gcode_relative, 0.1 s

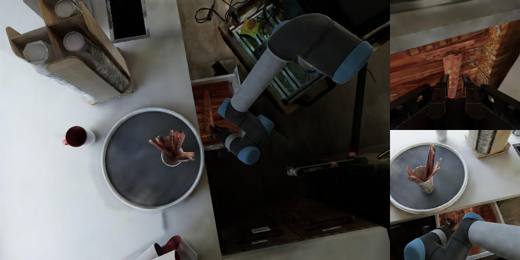R 461 134 -66, 6 -62 -78, 79 -45 42, 22. Camera 620 182 1095, -6 -8 -99, -81 59 0

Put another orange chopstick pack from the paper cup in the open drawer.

G91 G1 X0.7 Y3.6 Z21.9 A0.1 B-0.4 C-0.5 S22.5
